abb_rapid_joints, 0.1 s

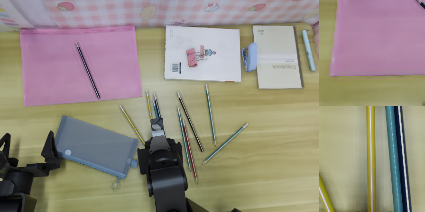R joints -20 15 51 -102 -12 -47 79, 411 -75 42, 50 5 -87, 9 -100 -1, 17. L joints -5 -6 2 106 5 0 -33, 439 235 79, 93 0 -37, 0 -100 -1, 99. Camera 403 -47 624, 17 -7 -98, -6 -100 6
T_ROB_R: MoveAbsJ [-20.1,14.7,50.6,-102.2,-11.6,-46.9,79.0], vmax, fine, tool0;
T_ROB_R: g_MoveTo 17.2;
T_ROB_L: MoveAbsJ [-4.9,-5.7,1.6,105.8,5.3,-0.3,-32.8], vmax, fine, tool0;
T_ROB_L: g_MoveTo 99.0;

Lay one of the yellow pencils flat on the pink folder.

T_ROB_R: MoveAbsJ [-19.2,14.6,50.9,-100.5,-12.8,-46.1,76.9], vmax, fine, tool0;
T_ROB_R: g_MoveTo 16.5;
